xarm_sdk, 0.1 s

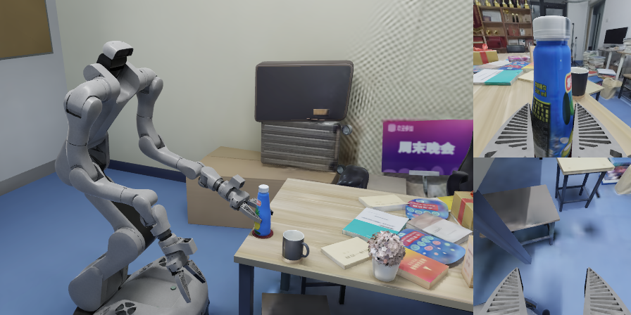R 437 -249 -106, 50 -3 -87, -1 -100 2, 119. L 619 70 88, 91 -28 -31, -30 -95 0, 81. Base. Camera 1028 -1460 930, -31 89 -34, 94 33 0
right.set_servo_cartesian([436.6, -249.4, -106.1, 178.5, -29.7, 0.1])
right.set_gripper_position(845)
left.set_servo_cartesian([618.5, 69.5, 87.7, 179.7, -72.2, -17.1])
left.set_gripper_position(570)
base.move(0.0, 0.0, 0.0)

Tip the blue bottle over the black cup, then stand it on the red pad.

right.set_gripper_position(844)
left.set_servo_cartesian([618.6, 69.5, 88.0, 179.9, -72.2, -17.2])
left.set_gripper_position(768)
base.move(-0.1, 0.0, 0.0)
